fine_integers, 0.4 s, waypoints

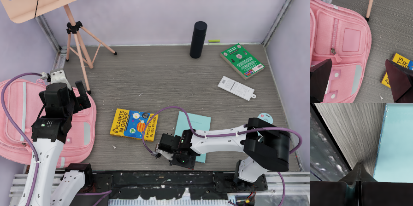R 74 -107 16, 1 4 -100, 97 -24 0, 0. L 256 337 242, 81 25 -54, 31 -95 2, 86. Camera -170 11 967, 49 2 -87, 0 -100 -2
7412,-10695,1633,-24549,-19246,-498,0,25575,33653,24208,-26082,-4341,-14409,8620

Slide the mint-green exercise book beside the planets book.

12245,-12302,1660,-23761,-20148,-518,0,25581,33656,24225,-26077,-4342,-14417,8620
